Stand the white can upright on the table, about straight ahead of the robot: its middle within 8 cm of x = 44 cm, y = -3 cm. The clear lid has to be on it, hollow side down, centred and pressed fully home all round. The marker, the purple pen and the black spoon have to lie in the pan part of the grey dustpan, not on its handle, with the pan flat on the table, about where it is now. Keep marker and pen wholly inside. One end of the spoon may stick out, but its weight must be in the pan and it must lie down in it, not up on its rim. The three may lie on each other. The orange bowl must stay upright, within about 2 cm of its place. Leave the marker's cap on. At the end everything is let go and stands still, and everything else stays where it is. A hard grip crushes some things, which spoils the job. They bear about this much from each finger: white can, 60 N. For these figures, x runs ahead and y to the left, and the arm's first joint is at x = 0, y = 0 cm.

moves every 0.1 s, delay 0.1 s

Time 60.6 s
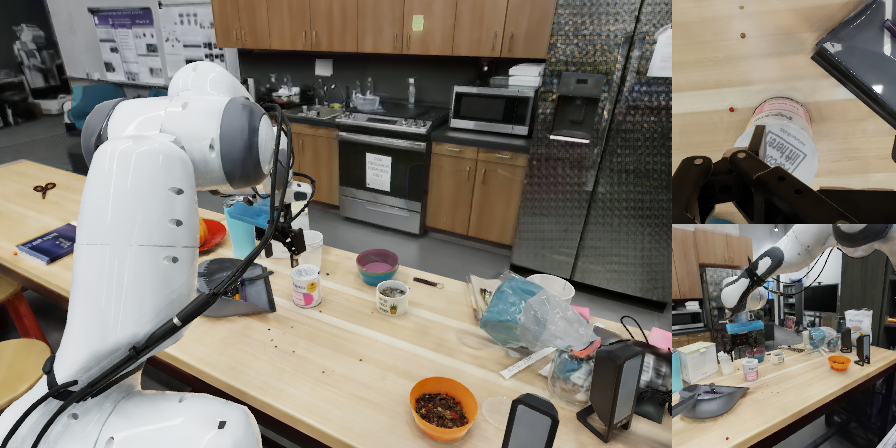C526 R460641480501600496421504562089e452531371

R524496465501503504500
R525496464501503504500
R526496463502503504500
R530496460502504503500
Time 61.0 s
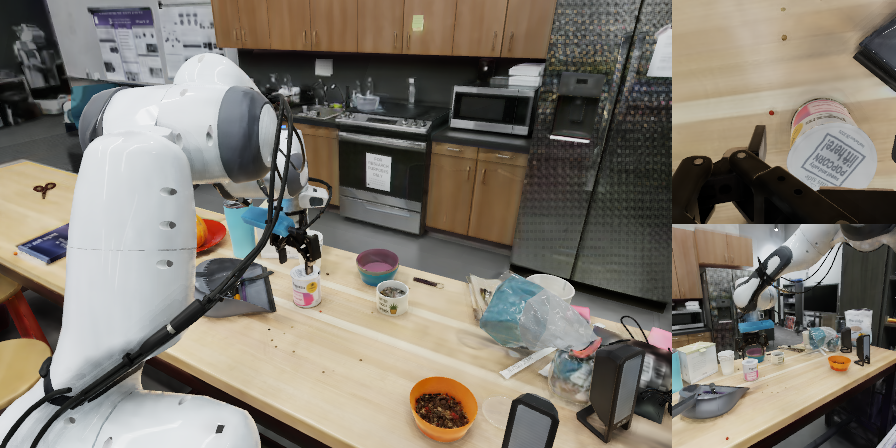C526 R470641473501600495424504565089e454528367

R523495466502503503500
R524495465502503503500
R525495464502504503500
R529496462502504503500
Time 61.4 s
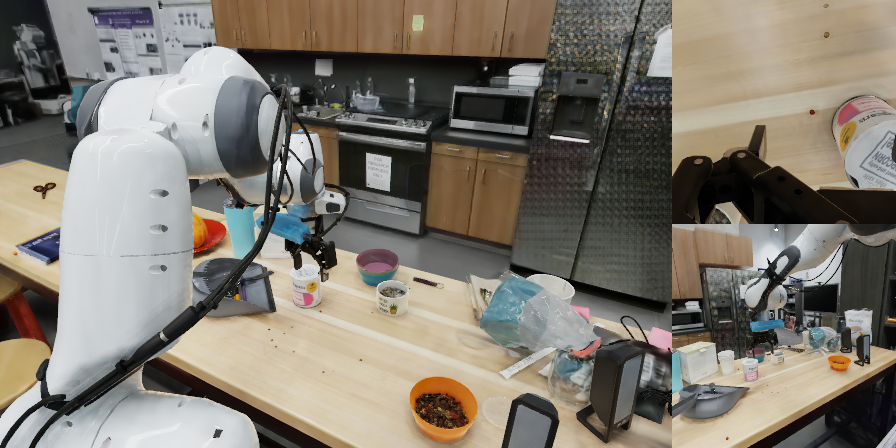C526 R479641466501600496426504568089e456525363

R522496467502503503500
R523496467502503503500
R525496466502504503500
R529496463502504503500
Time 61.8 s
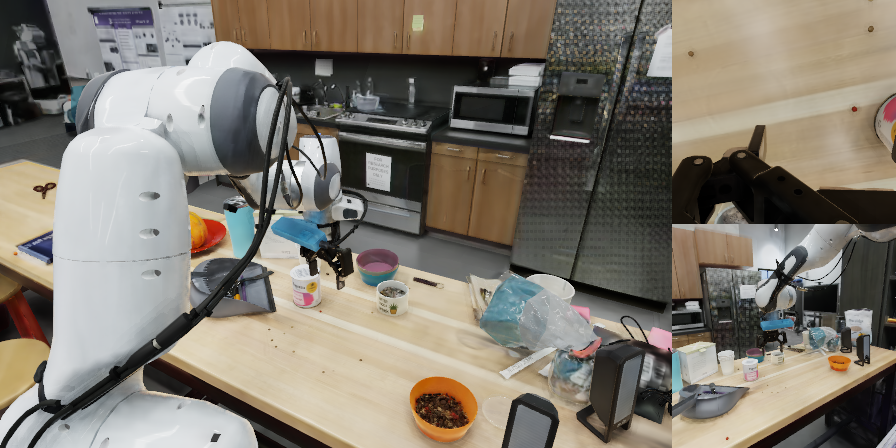C526 R490642458501600496430504571089e458522358

R522495469502503503500
R523495468502503503500
R524496467503504503500
R528496464503504503500
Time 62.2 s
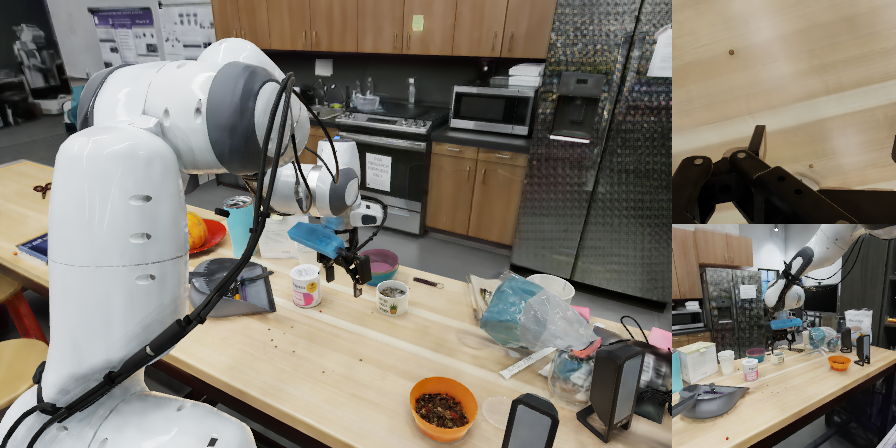C526 R500642451501600495433504574089e460521355

R521496469503503503500
R522496469503503503500
R523496469503504503500
R527496466503504503500
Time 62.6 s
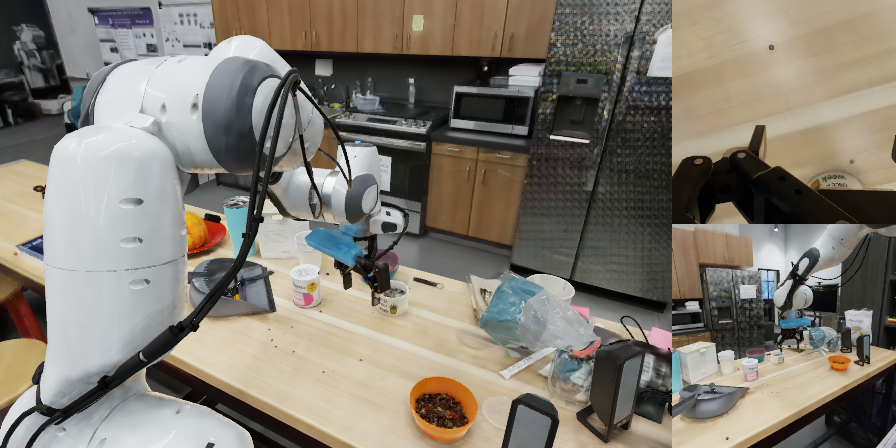C526 R508642444501600496435504576089e462520353

R520496471503503503500
R522496470503504502500
R523496469503504502500
R527497467503504502500
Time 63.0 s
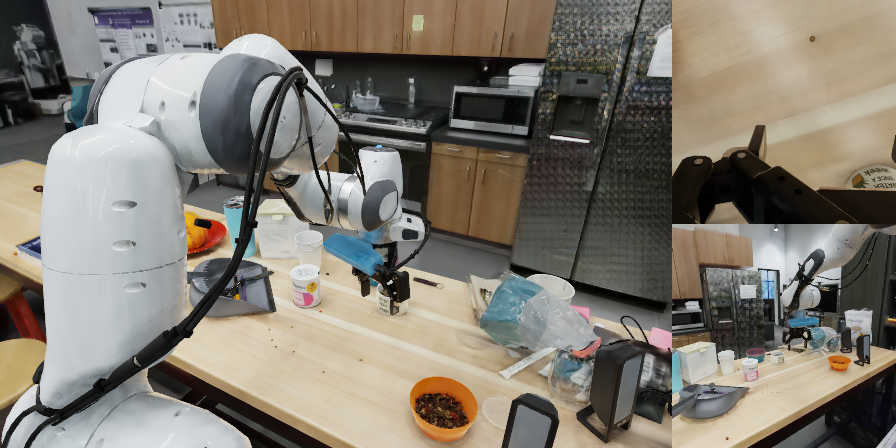C526 R519643436501600496439504579089e464519351

R520496472503503503500
R522496471503503503500
R523496471504504502500
R527497468504504502500
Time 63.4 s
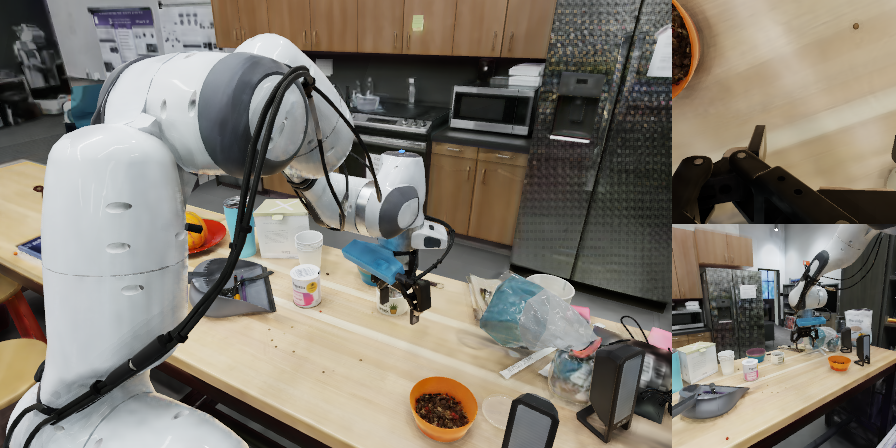C526 R527643430501600496442504581089e466519349

R520497473504503502500
R521497472503504502500
R522497472503504502500
R527497469504504502500
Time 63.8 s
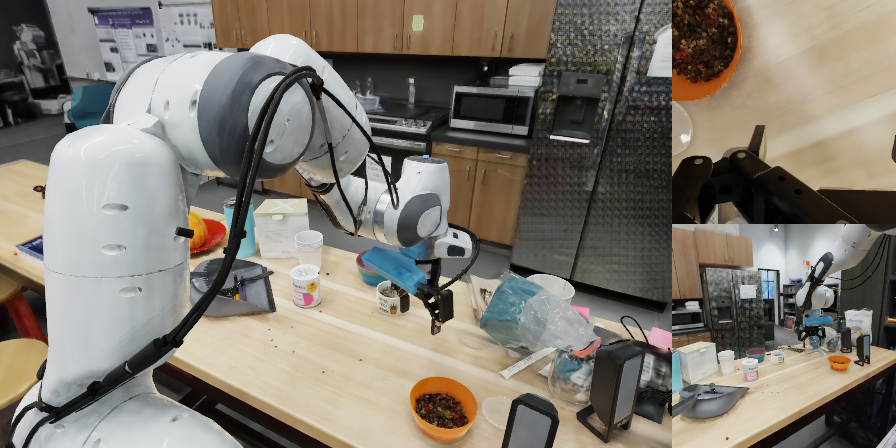C526 R537643423501600496445504584089e468519348

R520498475504503502500
R523499474504504502500
R524500474503504502500
R529501472503504502500
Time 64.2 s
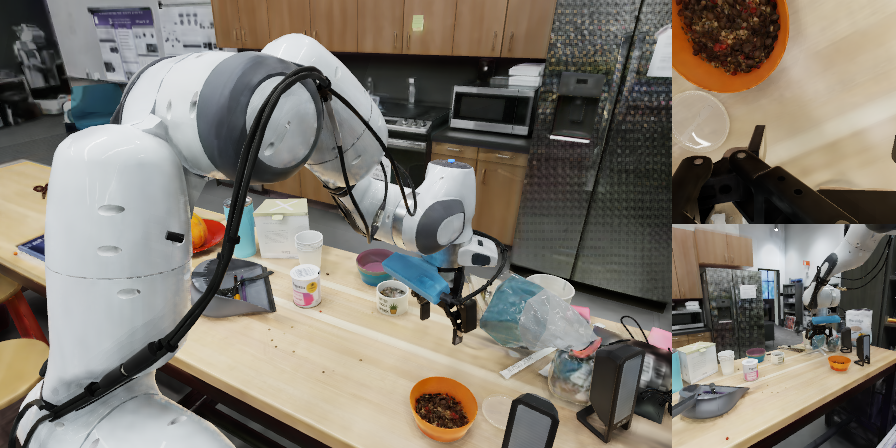C526 R546643415501600496449504586089e470519346

R523501478503503502500
R526501478503503502500
R529502479503504501500
R535502476503504501500
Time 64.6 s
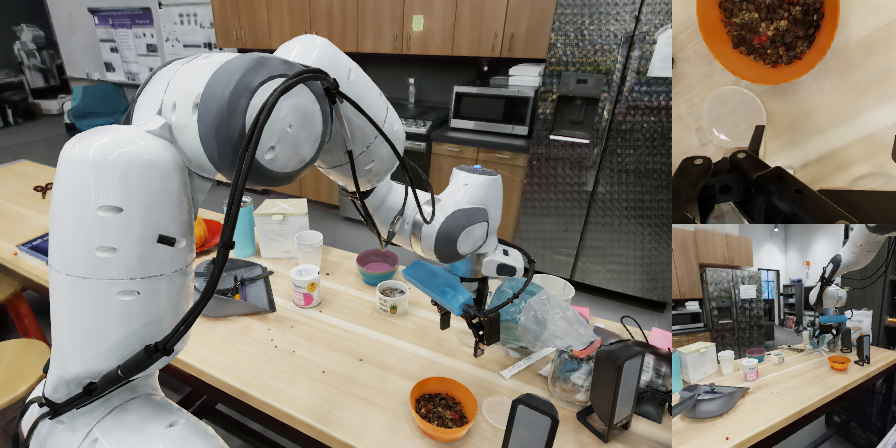C526 R554643407501600497452503588089e472519345

R528502481503503501500
R527509480503503501500
R527516480503503501500
R527521479503503501500
